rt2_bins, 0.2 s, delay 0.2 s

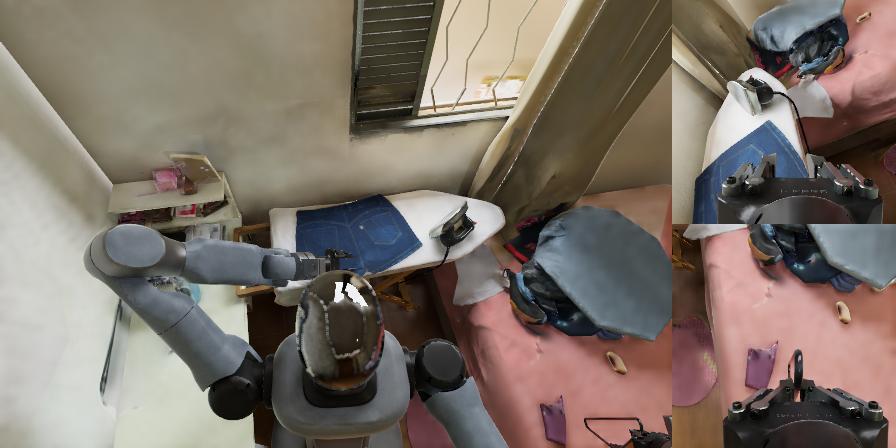R -134 -745 426, 30 -27 -91, -8 -96 26, 7. L 361 -77 481, 32 -72 -61, -87 3 -49, 34. Camera -152 16 1485, 55 -4 -83, -7 -100 0

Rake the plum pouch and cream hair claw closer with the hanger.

0 128 128 128 128 128 128 255 128 128 128 128 128 128 168
